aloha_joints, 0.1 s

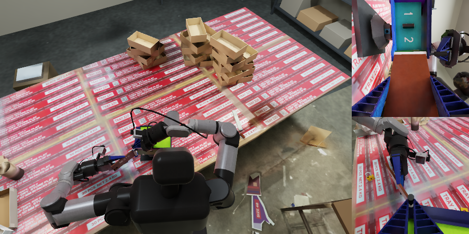R joints -98 -43 58 -105 73 -49 79, 295 187 207, -8 82 -56, 100 9 -1, 11. L joints 22 87 -4 -97 1 -78 -56, 256 252 133, 25 -97 -1, 1 0 100, 72. Camera -200 -37 1220, 55 -1 -83, -6 -100 -3
[0.377, 1.510, -0.072, -1.697, 0.026, -1.370, -0.975, 0.69, -1.702, -0.744, 1.009, -1.833, 1.275, -0.861, 1.382, 0.10]

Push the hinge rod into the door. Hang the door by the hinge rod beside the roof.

[0.378, 1.509, -0.071, -1.697, 0.025, -1.370, -0.976, 0.30, -1.690, -0.741, 1.026, -1.839, 1.289, -0.853, 1.380, 0.00]
